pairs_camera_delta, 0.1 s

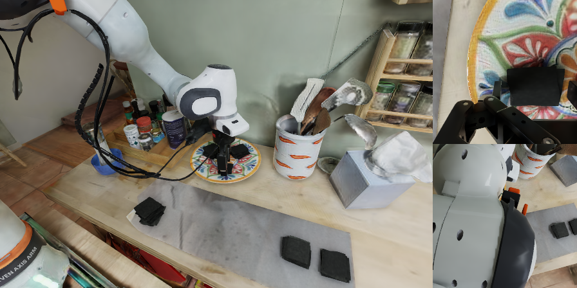R 32 83 748, 6 84 53, 18 -53 83, 76. Camera 524, -7 -81 -58

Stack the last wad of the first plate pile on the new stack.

position x=-2 y=+0 z=-1 rotation rx=+0.2 ry=-0.4 rz=-0.2 grip=-1
